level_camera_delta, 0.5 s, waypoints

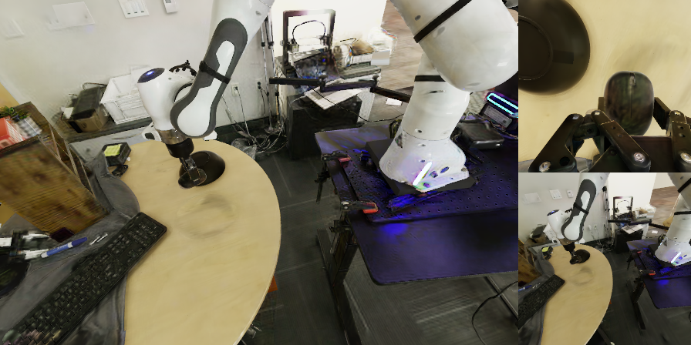R -276 536 541, -1 100 1, 53 1 -85, 62. Camera 661, -7 70 71, 100 10 0

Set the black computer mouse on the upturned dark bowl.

R478504635499500498460
